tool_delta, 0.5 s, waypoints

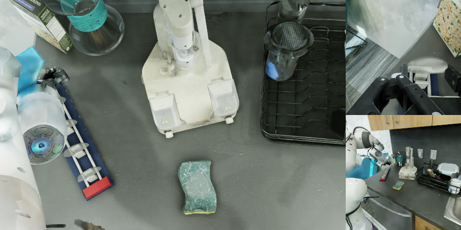R -398 815 367, -39 66 64, 85 -1 53, 57. Camera 888, -10 95 31, 99 10 0

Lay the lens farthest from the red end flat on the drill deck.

R504550433515509428460
